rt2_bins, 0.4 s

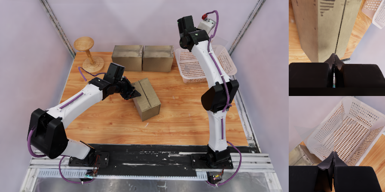R 542 -246 273, 65 -58 -49, -70 -71 -9, 1. L 301 64 173, 42 -50 -75, 41 -63 65, 0. Camera -117 14 859, 51 2 -86, 2 -100 -2

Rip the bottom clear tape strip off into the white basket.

0 142 124 73 143 138 128 255 128 128 128 128 128 128 255
